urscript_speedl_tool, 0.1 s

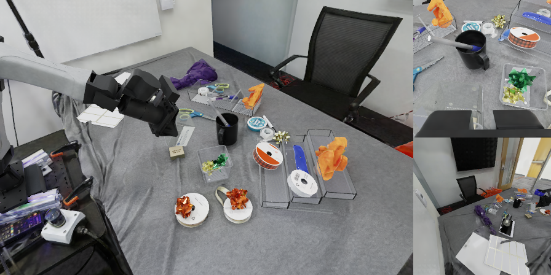R -131 477 548, 65 67 35, 41 7 -91, 1. Camera 623, -4 67 74, 100 6 0

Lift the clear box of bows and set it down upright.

speedl(in_tool([-0.062, 0.017, -0.065, -0.05, -0.49, 0.23]), a=5)
rq_move(255)
